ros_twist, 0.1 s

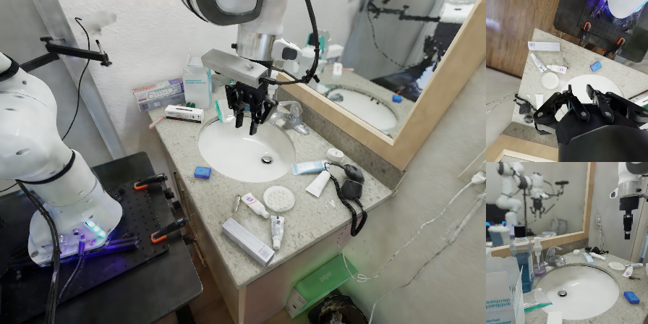R 424 -106 222, -15 -4 -99, -34 94 1, 41. Camera 167 -515 572, 37 61 -70, 86 -51 2

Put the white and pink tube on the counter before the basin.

twist: {linear: {x: -0.012, y: -0.032, z: -0.081}, angular: {x: 0.07, y: -0.06, z: 0.68}}
gripper: {position: 0.041}
